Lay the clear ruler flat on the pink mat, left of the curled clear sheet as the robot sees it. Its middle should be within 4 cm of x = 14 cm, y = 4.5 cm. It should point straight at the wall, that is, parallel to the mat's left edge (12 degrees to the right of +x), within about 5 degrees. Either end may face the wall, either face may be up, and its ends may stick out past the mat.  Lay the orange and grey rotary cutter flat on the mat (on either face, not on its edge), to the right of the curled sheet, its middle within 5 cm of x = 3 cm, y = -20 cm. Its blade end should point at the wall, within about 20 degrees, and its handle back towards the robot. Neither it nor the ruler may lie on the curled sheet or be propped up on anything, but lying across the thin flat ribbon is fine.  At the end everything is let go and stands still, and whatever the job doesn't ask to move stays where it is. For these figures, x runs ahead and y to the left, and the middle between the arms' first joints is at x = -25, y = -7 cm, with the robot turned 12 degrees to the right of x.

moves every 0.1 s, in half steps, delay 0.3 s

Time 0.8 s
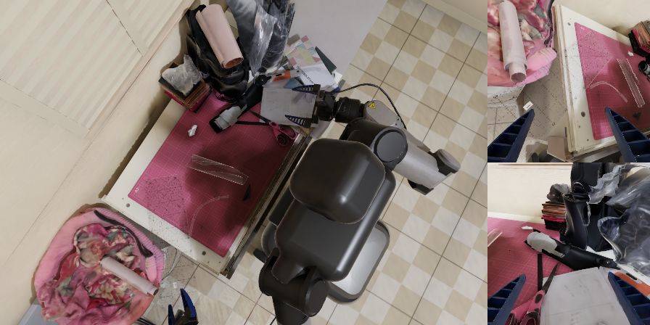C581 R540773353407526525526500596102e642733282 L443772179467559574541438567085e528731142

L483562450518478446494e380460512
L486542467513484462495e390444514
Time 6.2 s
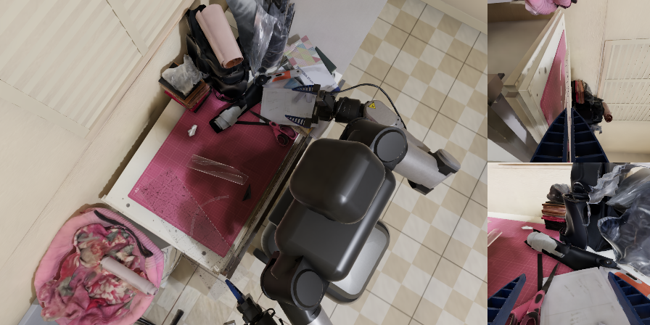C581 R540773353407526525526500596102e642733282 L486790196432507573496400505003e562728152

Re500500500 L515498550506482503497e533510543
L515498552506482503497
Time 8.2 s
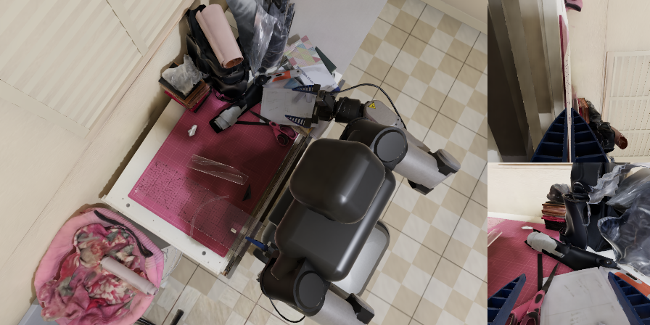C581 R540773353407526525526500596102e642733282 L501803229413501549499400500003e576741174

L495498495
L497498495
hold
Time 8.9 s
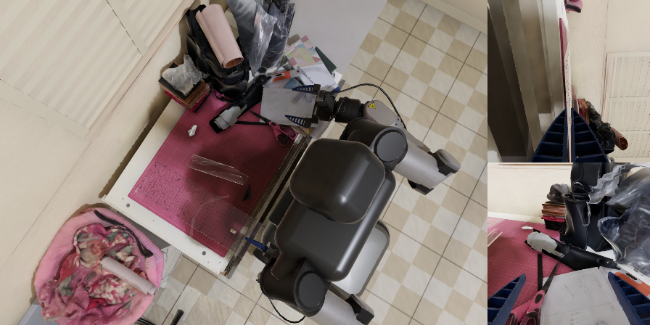C581 R540773353407526525526500596102e642733282 L500803228412501548499400501003e576741173

L500500500500500500534
L500500500500500500534
L502502500500500500525
L502502500500500500506
hold
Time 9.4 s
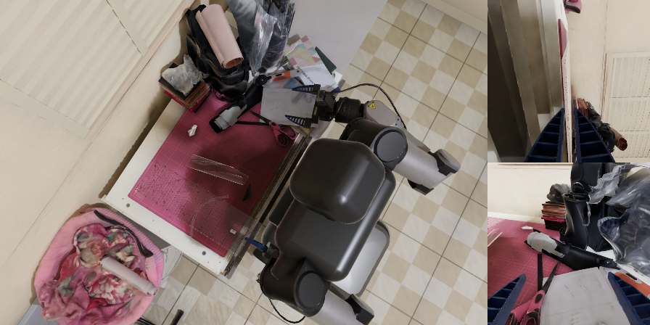C581 R540773353407526525526500596102e642733282 L500802228412501548499400500030e575741173

hold
hold
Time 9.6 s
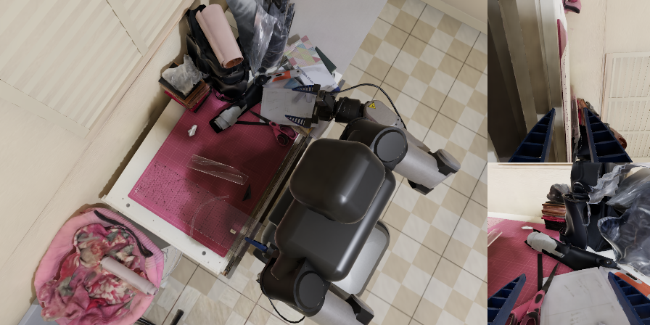C581 R540773353407526525526500596102e642733282 L500802228412501548500400500036e575741173

L508502491
L516500483
L533500464
L547502446
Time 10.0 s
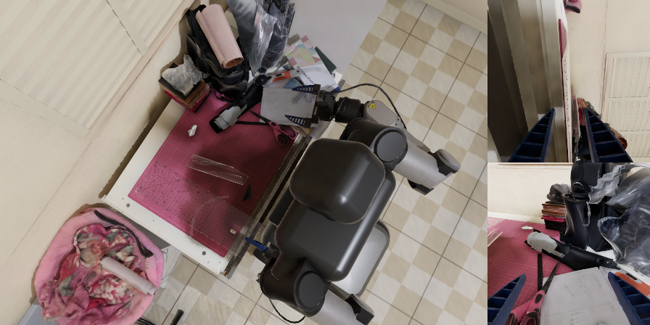C581 R540773353407526525526500596102e642733282 L501802227412500548500400500036e575741173

L537494432e491474464
L520482424e488468457
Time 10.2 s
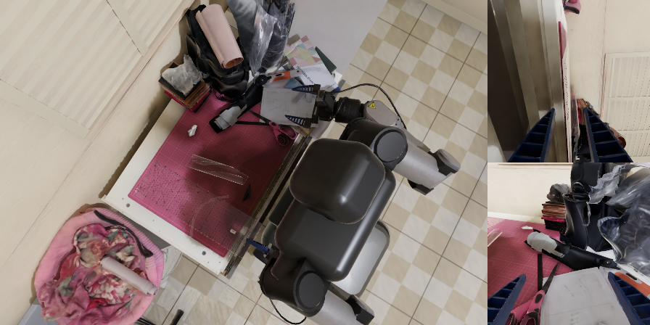C581 R540773353407526525526500596102e642733282 L503802225412500548500400499036e576740172

L510482445
L505488462
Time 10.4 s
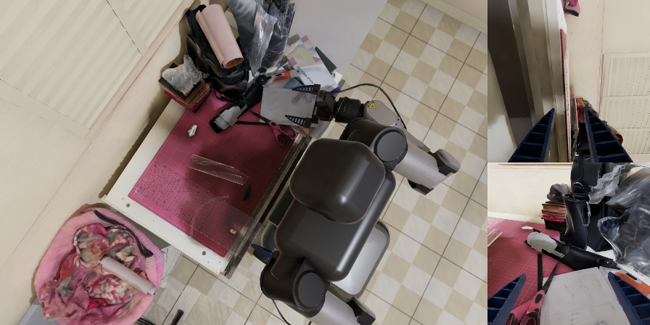C581 R540773353407526525526500596102e642733282 L507801218412500548500400500036e575738169

L501494482
L500498492
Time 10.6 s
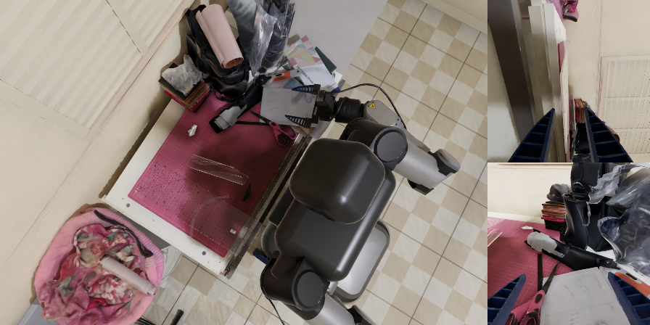C581 R540773353407526525526500596102e642733282 L509800212412500548499400500036e574736166

hold
hold
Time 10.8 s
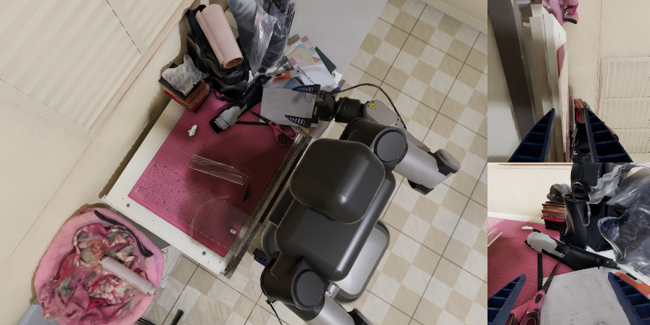C581 R540773353407526525526500596102e642733282 L509799210412501548499400500036e574734165

hold
hold
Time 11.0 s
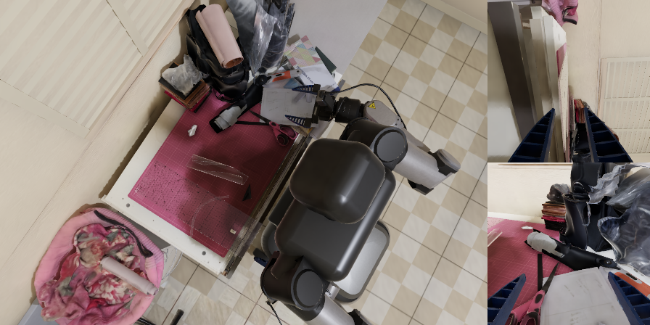C581 R540773353407526525526500596102e642733282 L509799210412501548499400500036e574734165

hold
R499500504509496494500
R499502508517492487500
R499500518533482476500
R498502524545474466500
R496500532556464460492
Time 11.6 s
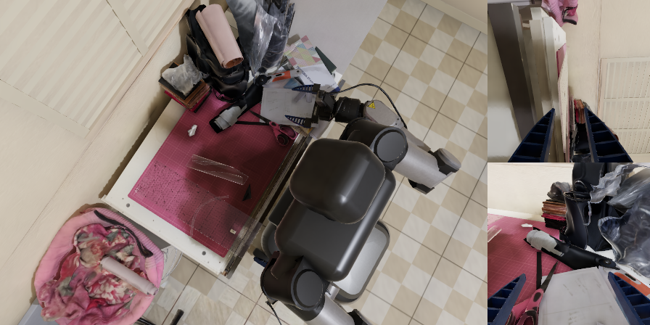C581 R540774353408529525524493597102e644732285 L509799209412501548499400500036e574734165

R494500531561456457492
R493500535563450457492
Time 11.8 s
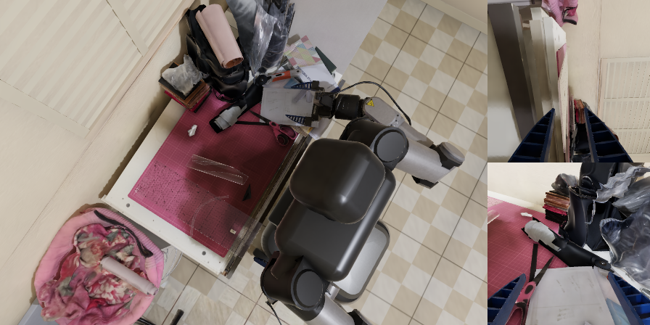C581 R540775357411540521508469595101e647728294 L509799209412501548499400500036e574734165

R494498533560448461500
R495500536558444460494
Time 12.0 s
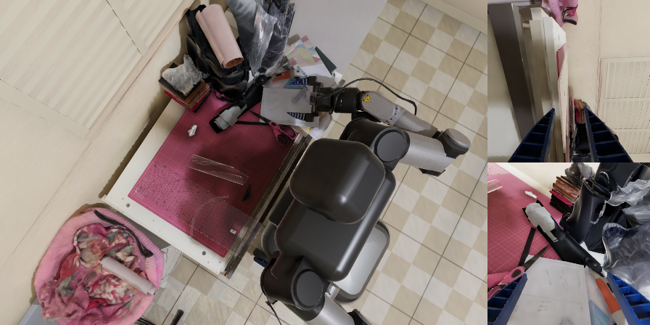C581 R540775359414548518492454588095e648724302 L509799209412501548499400500036e574734165

R495502536556442462495e483452599
R495502538554440463493
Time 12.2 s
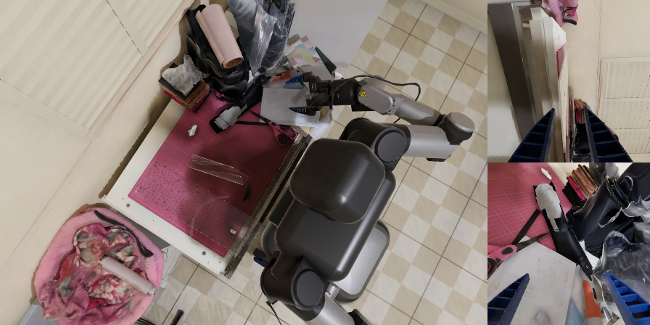C581 R539775362419557513469439572092e648720312 L509799209412501548499400500036e574734165

R497504536551438465495
R495500538549434467494
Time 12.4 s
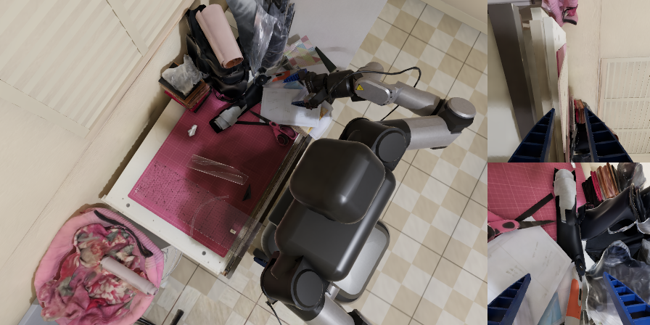C581 R539776366425565509446432550088e647716322 L509799209412501548499400500036e574734165

R495500536547432466500
R495500538542430469494
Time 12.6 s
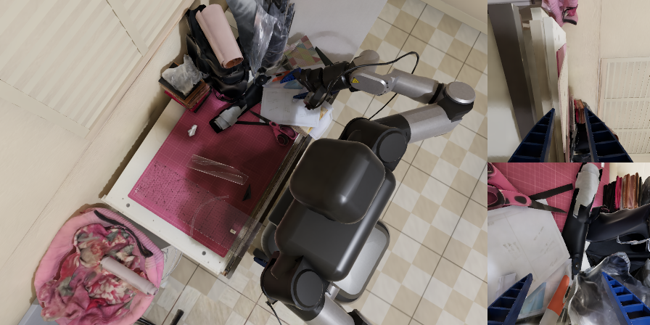C581 R539777369433574506429433522084e644711331 L509799209412501548499400500036e574734165

R495502536538428469500
R497502540536426470494
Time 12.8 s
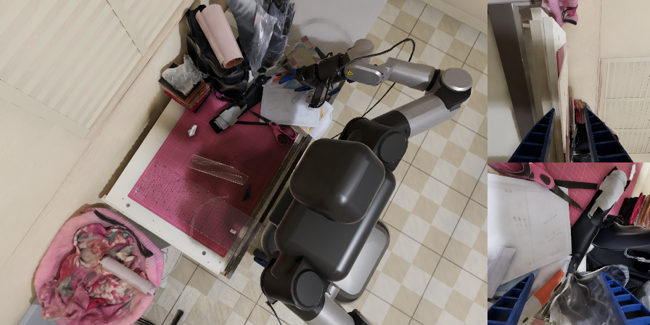C581 R539777373443582502419444484079e638705341 L509799209412501548499400500036e574734165

R497502536534424472500
R499502538530424471494
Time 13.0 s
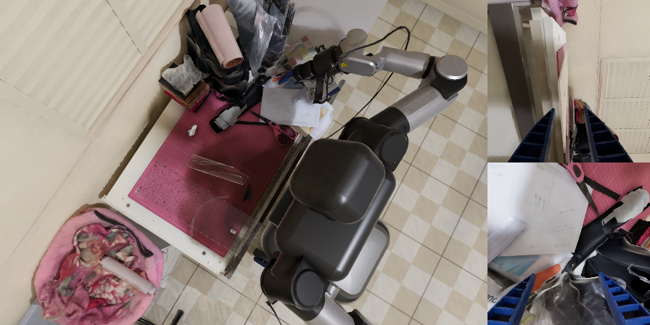C581 R539777376450587501420454462077e634702347 L509799209412501548499400500036e574734165

R497502536526424470500
R497502538524422472494
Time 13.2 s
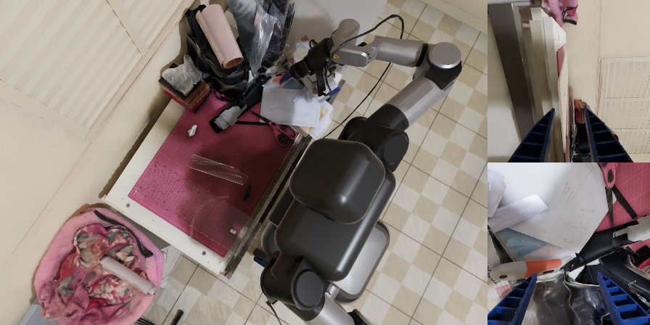C581 R539778380460591499431469435073e627697353 L509799209412501548499400500036e574734165

R499504538522420472500
R499502536517430473495
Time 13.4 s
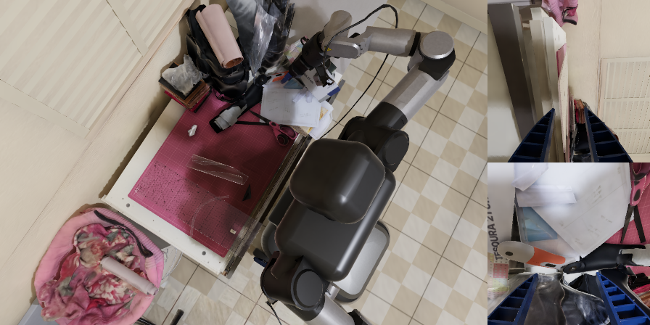C581 R538778383470595498450482415070e619691358 L509799209412501548499400500036e574734165

R502502533513438476500
R505504525508456481500
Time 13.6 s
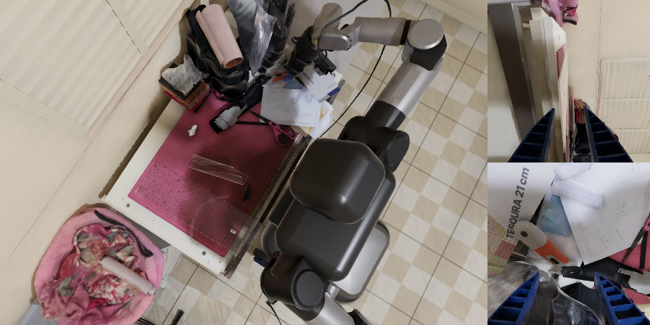C581 R538779386480598497477493403066e609684361 L509799209412501548499400500036e574734165

R505506519505472487500
R502502509503486494500
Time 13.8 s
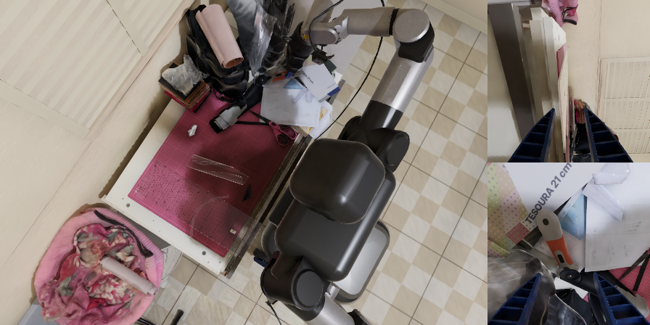C581 R538778389489599498501498400063e600677362 L509799209412501548499400500036e574734165

R499500504
hold
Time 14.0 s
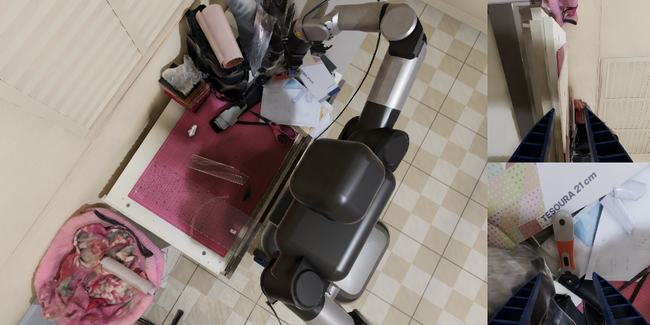C581 R539779391494600499512500401063e594675363 L509799209412501548499400500036e574734165

hold
hold
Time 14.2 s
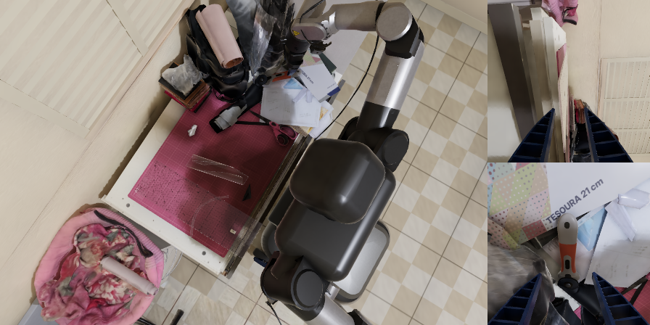C581 R539779391495600499513500401063e594675363 L509799209412501548499400500036e574734165

hold
hold
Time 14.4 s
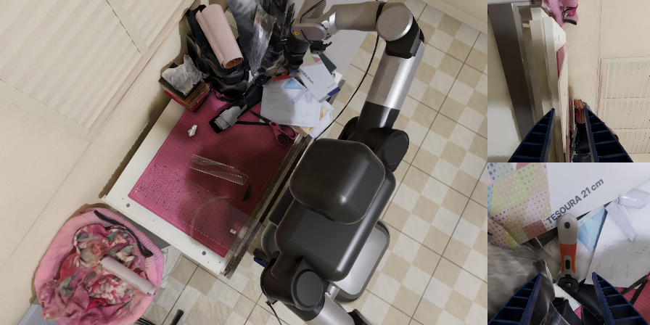C581 R539779391494600499513500401062e594675363 L509799209412501548499400500036e574734165

R498512502
R498526502
R496554501500500500491
R496574499500500500491
R492568500500500500493
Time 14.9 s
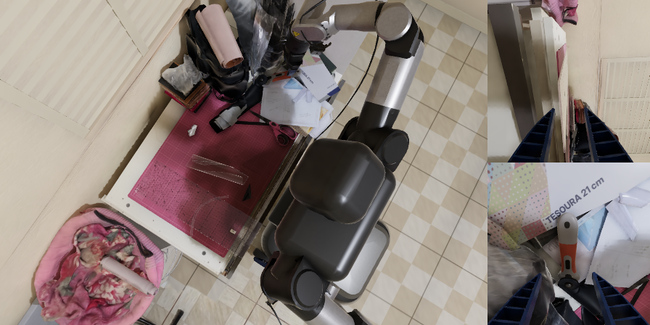C581 R539783391494600499512500401060e591675363 L509799209412501548499400500036e574734165

R492556500
R489540502
